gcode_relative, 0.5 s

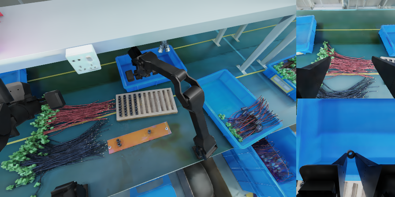R 505 -130 93, 43 0 -90, 3 -100 2, 14. L 353 299 282, 75 -1 -66, -1 -100 1, 86. Camera 0 -16 715, 47 -15 -87, -30 -95 0

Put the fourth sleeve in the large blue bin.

T1 G91 G1 X2.8 Y-0.3 Z-27.3 A-0.1 B4.8 C0.0 S10.2
